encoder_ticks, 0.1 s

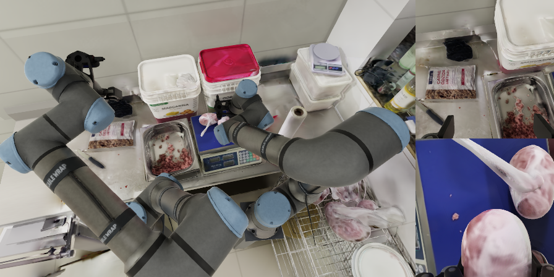R joints -63 -88 -132 -38 93 -64, 446 -157 192, 16 13 -98, 99 0 16, 63. L joints -45 -52 -110 -86 71 41, 368 306 516, 47 2 -88, 0 -100 -2, 87. Camera -167 -18 1122, 50 -3 -87, -8 -100 -1
1331,1043,546,1619,3102,1321,63,1537,1451,791,1073,2858,2517,87

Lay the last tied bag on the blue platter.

1379,1060,512,1639,3094,1366,23,1537,1451,791,1073,2858,2517,88
